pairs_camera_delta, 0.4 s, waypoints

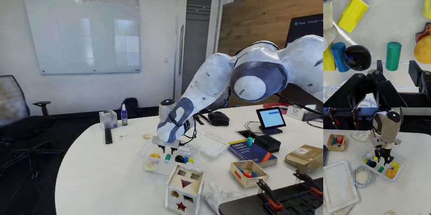R 39 257 969, 4 83 56, -96 -13 25, 44. Camera 669, 2 -94 -34

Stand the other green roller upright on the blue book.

position x=-3 y=+61 z=+44 rotation rx=+0.8 ry=+0.2 rz=-0.7 grip=-1
